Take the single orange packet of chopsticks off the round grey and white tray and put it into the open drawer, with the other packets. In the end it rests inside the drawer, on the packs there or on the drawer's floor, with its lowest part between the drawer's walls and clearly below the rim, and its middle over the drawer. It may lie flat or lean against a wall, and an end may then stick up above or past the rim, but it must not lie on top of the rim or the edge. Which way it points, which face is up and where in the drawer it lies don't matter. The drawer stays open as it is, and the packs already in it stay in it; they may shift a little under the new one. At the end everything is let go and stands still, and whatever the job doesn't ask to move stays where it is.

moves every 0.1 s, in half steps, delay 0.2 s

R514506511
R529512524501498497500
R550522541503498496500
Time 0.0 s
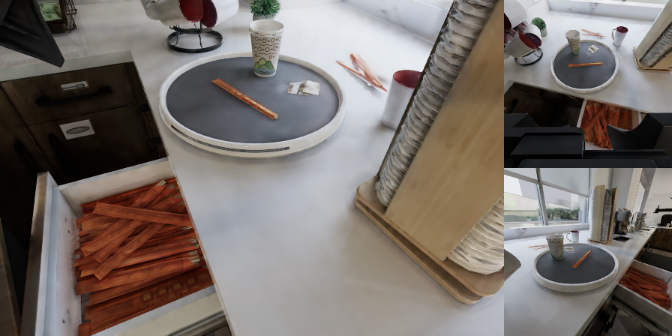C544 R429544351559568543560499420074

R567534553503496496500
R561538551
R562538553503494496500
R566532557506494495500
R570532560506494493500
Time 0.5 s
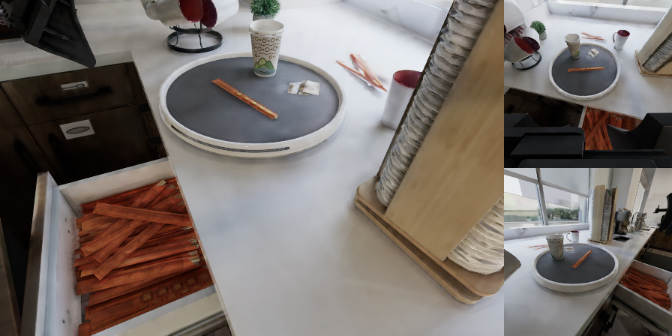C544 R437548358560566545560499420074

R573538563506494495500
R573542561506492495500
R572542559505492496500
R572544559504492494500
R574546558504494494500
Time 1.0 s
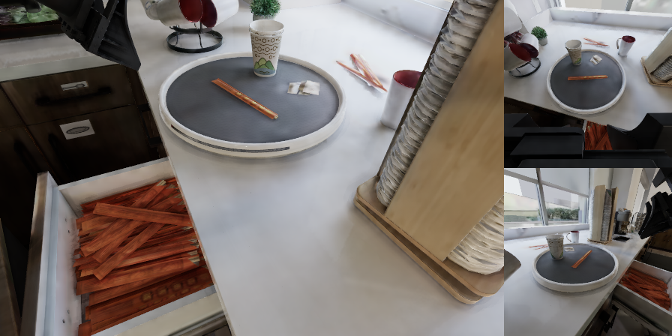C544 R449553369561562549562501421074

R572548555504494494500
R571552553505494496500
R571556553505494496500
R570556551505494496500
R570558551503494496500
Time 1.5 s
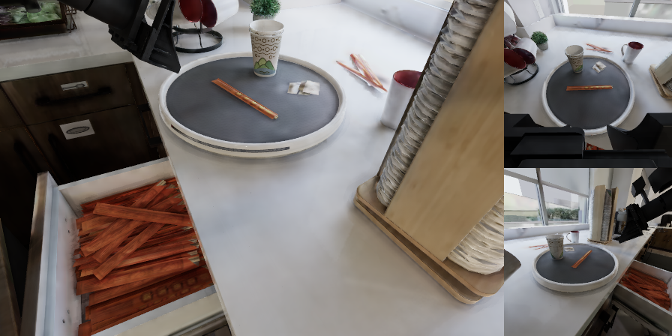C544 R462559380562558553564501423074

R570562551503494496500
R567562548503494496500
R566568547503494496500
R566572547
R565572545501496497500
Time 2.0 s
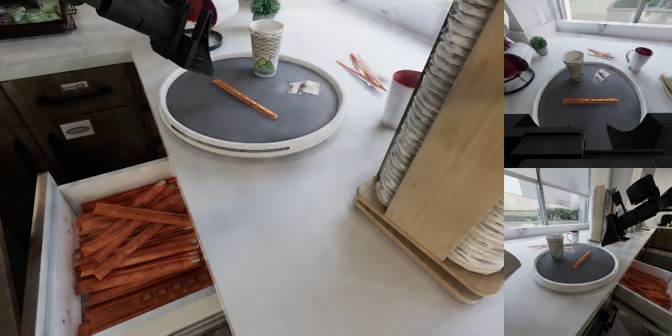C544 R475566390563553556566501425074

R559572541500496500500
R549572534500494500500
R544568528
R531562519
R526562512
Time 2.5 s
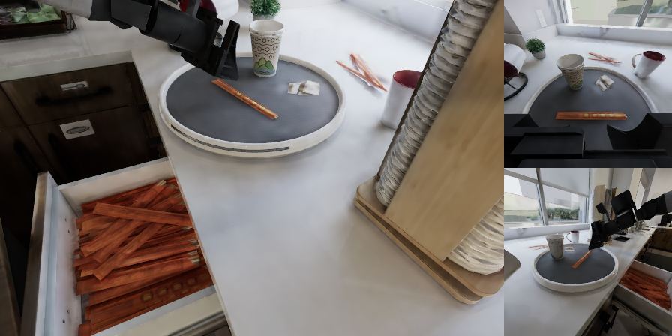C544 R486573400564549559567501426074

R521560508495498504500
R521562508495498504500
R518566505494498507500
R515566504493498508500
R514566502493498508500
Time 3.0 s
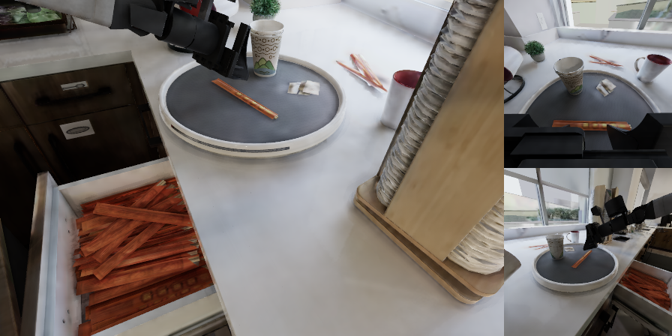C544 R491574404565546561568501427074

R511568499493498508500
R507572497492498511500
R504572494490498511500
R501570493490498511500
R498568490490498511500
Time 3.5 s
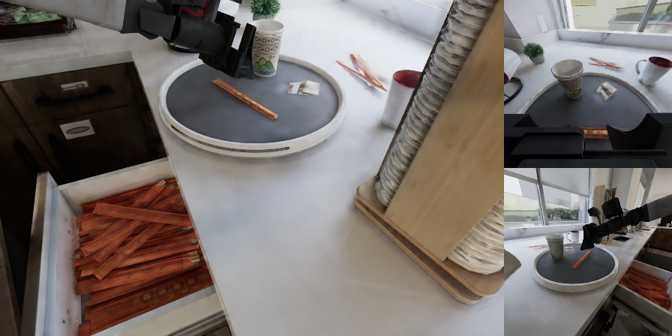C544 R494575406565544561568501427074

R496568486490498511500
R496570486490498511500
R496570486490498511500
R496564486490500511500
R495550489492500511500
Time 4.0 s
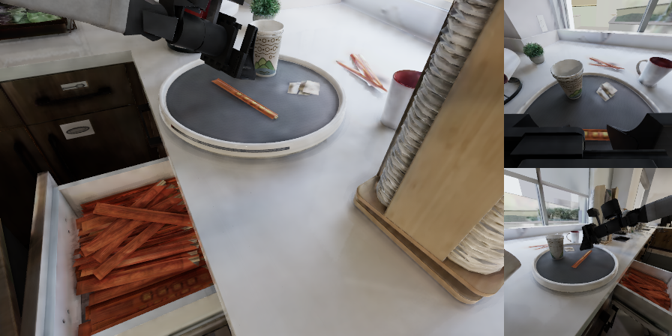C544 R495576407565545562569501427074

R493526494494500507500
R495504498
R498492501
R499490503
R499490503
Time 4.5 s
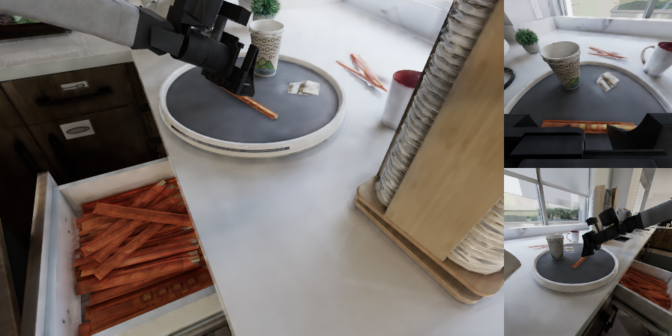C544 R494585405562551560569501427074

R499490503
R499490503
R501488502
R502490504
R501490502
R501490502
R499492503
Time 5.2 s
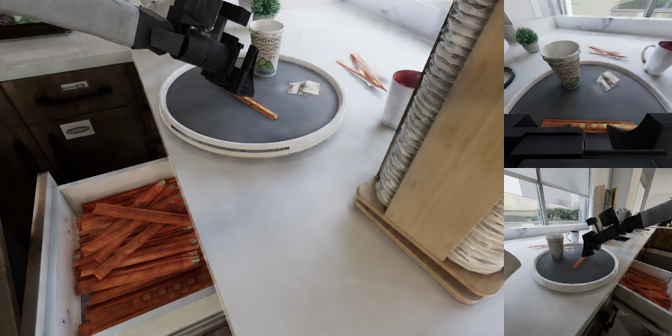C544 R494585405562551559569501427074

R501492502
R501494502
R501492502
R499492503
R501494502
R504494503
R508496507
R511500510
R512510512
R507532506
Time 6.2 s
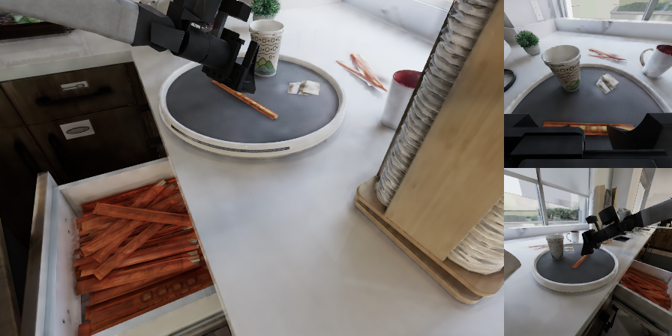C544 R495582406563549560569501427074

R504556503494500507500
R501576502493500510500
R501578502492500511500
R502572504493500510500
R504560505494500507500
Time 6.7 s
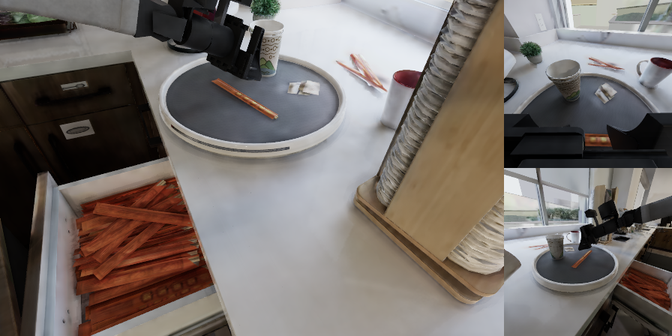C544 R498577408565545561569500427074

R504552505496500506500
R504556503496500506500
R501564502494500507500
R498566501494500507500
R498570501494500507500
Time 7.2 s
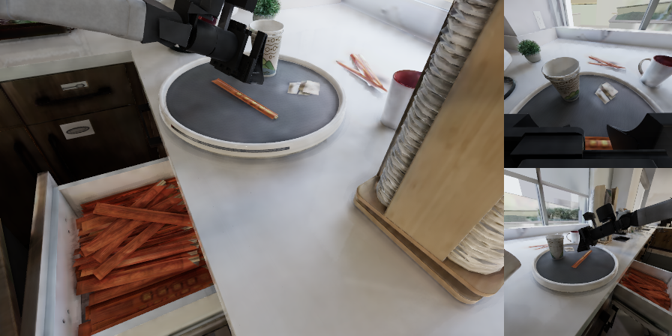C544 R499579409565545561569500427074

R497568499496500506500
R498566501496500506500
R498570501496500506500
R498574501496500506500
R498576501
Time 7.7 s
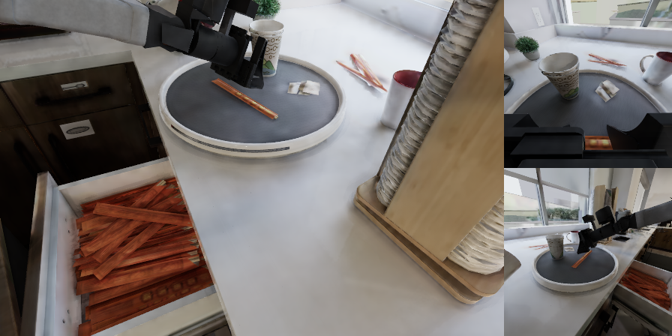C544 R499582409564546561569501427074

R500572500
R500570500
R500570500
R498576501
R496582500
